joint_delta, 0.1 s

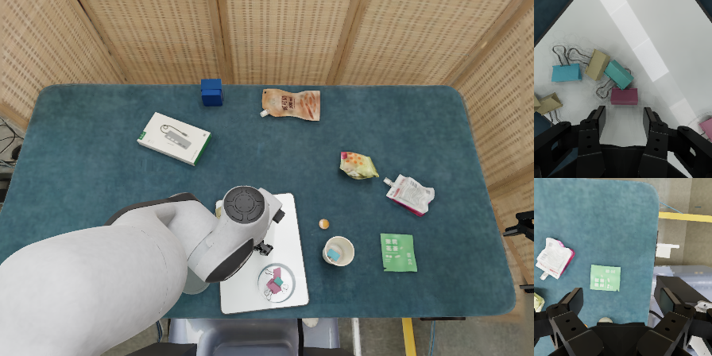R joints -27 -31 -10 -146 -5 115 7, 299 -485 302, 0 0 -100, -100 -8 0, 85. L joints -18 12 -14 -149 8 160 -48, 362 6 35, -1 0 -100, -60 -80 0, 43. Camera 218 -25 869, 36 -1 -93, 3 -100 2

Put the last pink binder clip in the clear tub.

L496524504523505504494499
